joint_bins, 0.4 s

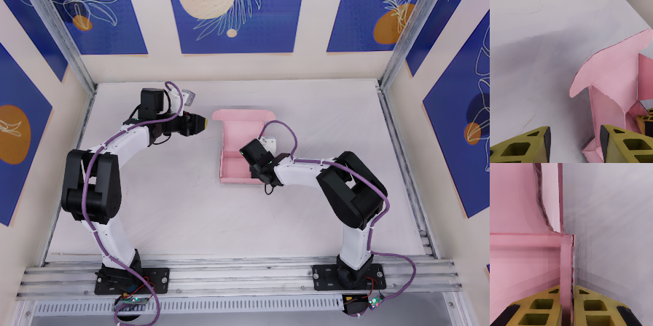R joints 41 107 60 -14 25 37, 362 -84 24, 60 -3 -80, -3 -100 2, 5. L joints -9 105 71 -7 39 0, 459 121 147, 47 -71 -52, -59 -70 42, 38. Camera -179 -11 955, 51 -1 -86, -2 -100 0

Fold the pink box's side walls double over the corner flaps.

128 128 128 128 128 128 0 138 151 147 129 168 141 113
